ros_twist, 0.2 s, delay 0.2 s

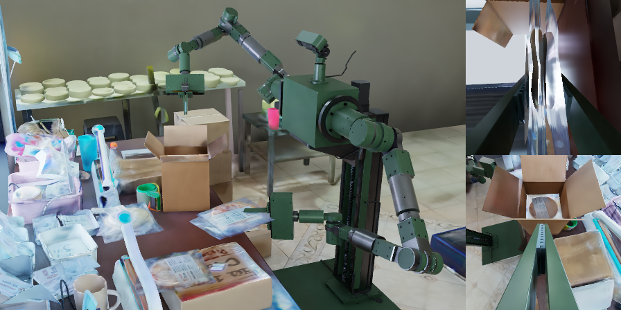R 425 -287 317, 18 62 -77, 96 -28 0, 0. L 348 194 69, 86 -51 -7, -6 3 -100, 29. Camera 946 1676 868, -32 -88 -34, -94 34 0

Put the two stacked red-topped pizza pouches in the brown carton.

right_twist: {linear: {x: 0.000, y: 0.000, z: 0.000}, angular: {x: 0.00, y: 0.00, z: 0.00}}
right_gripper: {position: 0.000}
left_twist: {linear: {x: 0.066, y: 0.008, z: 0.213}, angular: {x: 0.14, y: 0.12, z: -0.11}}
left_gripper: {position: 0.018}
